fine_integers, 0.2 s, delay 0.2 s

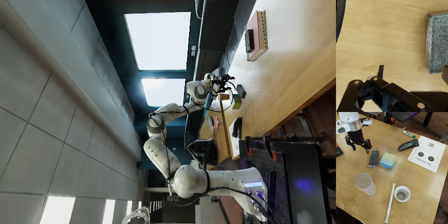R 611 325 90, 12 9 -99, -54 84 1, 88. Camera 207 -832 514, 16 99 4, 0 4 -100
61119,32542,9009,-8415,28774,760,8820

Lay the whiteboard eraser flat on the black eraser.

57636,35134,9321,-9806,28414,656,8777
